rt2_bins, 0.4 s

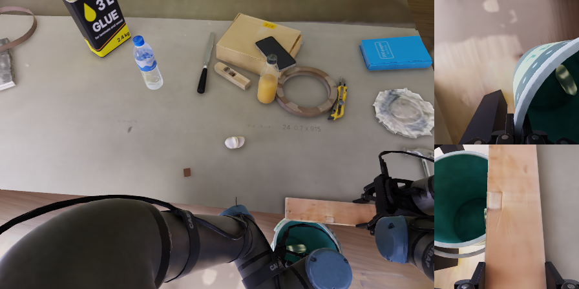R 309 -312 23, 2 40 -92, 100 -1 2, 60. L 136 -158 -70, 0 0 -100, 94 -35 0, 9. Camera 86 7 759, 48 10 -87, 10 -99 -5

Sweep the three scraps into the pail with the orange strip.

0 195 133 134 128 128 128 197 127 168 128 128 128 147 255
